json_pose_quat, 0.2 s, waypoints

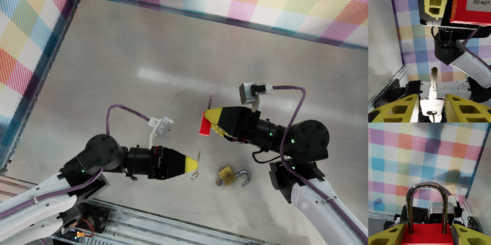R 294 -4 277, 8 100 5, 17 4 -99, 38. L 193 8 234, 17 -98 -6, -9 -8 99, 22. Camera 142 16 748, 26 6 -96, 23 -97 1
{"right": {"position": [0.294, -0.004, 0.277], "rotation": [0.719, -0.688, -0.028, -0.089], "gripper": 0.038}, "left": {"position": [0.193, 0.008, 0.234], "rotation": [0.677, 0.729, 0.024, 0.093], "gripper": 0.022}}

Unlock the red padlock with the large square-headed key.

{"right": {"position": [0.292, -0.003, 0.281], "rotation": [0.722, -0.685, -0.035, -0.093], "gripper": 0.000}, "left": {"position": [0.201, 0.008, 0.260], "rotation": [0.703, 0.702, -0.011, 0.109], "gripper": 0.016}}
